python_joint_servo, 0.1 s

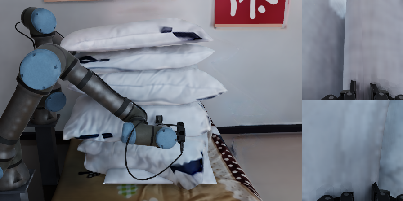R joints -92 -122 -98 -57 160 -8, 622 -215 313, 1 94 -35, 0 -35 -94, 26. L joints -52 -88 -138 -72 22 38, 472 190 325, 45 -84 -30, 1 -34 94, 21. Camera 487 -1535 950, 7 93 -35, 100 -8 0
right.servo_j([-1.604, -2.134, -1.704, -0.998, 2.789, -0.138])
right.gripper.move(0.026)
left.servo_j([-0.915, -1.535, -2.404, -1.263, 0.378, 0.666])
left.gripper.move(0.021)

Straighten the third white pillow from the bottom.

right.servo_j([-1.602, -2.129, -1.704, -0.989, 2.792, -0.131])
right.gripper.move(0.000)
left.gripper.move(0.000)
